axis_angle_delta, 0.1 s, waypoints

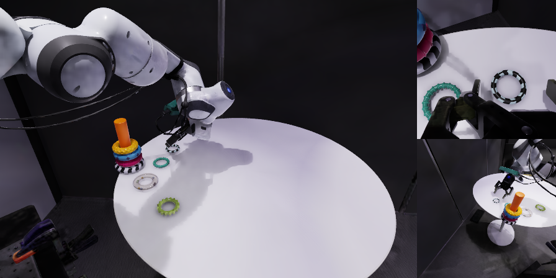R 693 231 48, -19 67 -72, 96 28 1, 87. Camera 205 -498 539, 59 64 -49, 72 -69 -2

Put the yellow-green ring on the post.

position: -5.8 -6.9 1.1; rotation: -0.14 0.82 0.56 0.7; gripper: 8.7
